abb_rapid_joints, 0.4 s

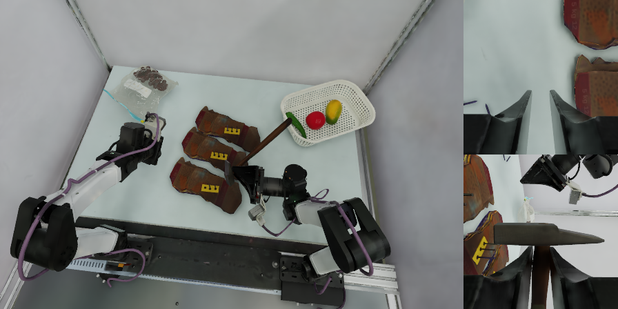R joints 25 90 21 60 -63 -97, 254 -36 167, 3 100 -7, 1 7 100, 20. L joints -10 76 41 -11 2 8, 330 252 102, 69 -15 -71, -27 -96 -7, 22. Camera -91 -43 955, 46 3 -89, 10 -99 2
T_ROB_R: MoveAbsJ [24.8,90.2,21.2,60.0,-63.0,-97.1], vmax, fine, tool0;
T_ROB_R: g_MoveTo 19.8;
T_ROB_L: MoveAbsJ [-9.7,75.5,40.6,-10.6,1.7,7.5], vmax, fine, tool0;
T_ROB_L: g_MoveTo 21.7;

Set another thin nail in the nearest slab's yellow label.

T_ROB_R: MoveAbsJ [24.8,90.5,21.1,59.7,-63.2,-97.2], vmax, fine, tool0;
T_ROB_R: g_MoveTo 0.0;
T_ROB_L: MoveAbsJ [-2.1,88.7,61.0,-38.3,-4.3,-16.3], vmax, fine, tool0;
T_ROB_L: g_MoveTo 25.5;
